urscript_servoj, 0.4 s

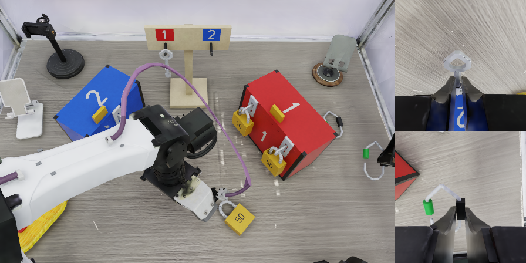R joints -31 75 59 -48 -11 -14, 255 -427 144, 49 -5 -87, -22 -97 -7, 10. L joints -51 106 81 -65 4 78, 227 61 87, -6 -5 -100, -78 63 1, 7. Camera 5 0 720, 48 -2 -88, -1 -100 2
servoj([-0.5461, 1.3017, 1.0367, -0.8368, -0.1981, -0.2519]) # right
rq_move(225) # right
servoj([-0.8857, 1.8441, 1.4147, -1.1353, 0.0721, 1.3630]) # left
rq_move(233) # left

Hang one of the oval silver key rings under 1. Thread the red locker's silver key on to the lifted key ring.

servoj([-0.4377, 1.0242, 0.9487, -0.8952, -0.2913, -0.2424]) # right
rq_move(255) # right
servoj([-0.8470, 1.7880, 1.5083, -1.2717, 0.1455, 1.1818]) # left
rq_move(255) # left
